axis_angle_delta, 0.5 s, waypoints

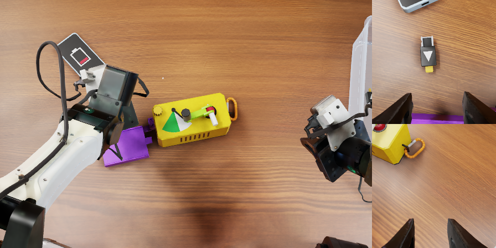R 237 -217 152, 52 39 -76, 60 -80 0, 28. L 324 178 66, 46 12 -88, 31 -95 3, 42. Camera 19 35 906, 31 -2 -95, -1 -100 1

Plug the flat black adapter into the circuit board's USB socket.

right position: 0.0 0.0 0.0; rotation: -0.27 0.91 -0.32 0.1; gripper: 2.8
left position: 1.3 0.9 -1.4; rotation: 0.45 -0.32 0.83 4.4; gripper: 4.1
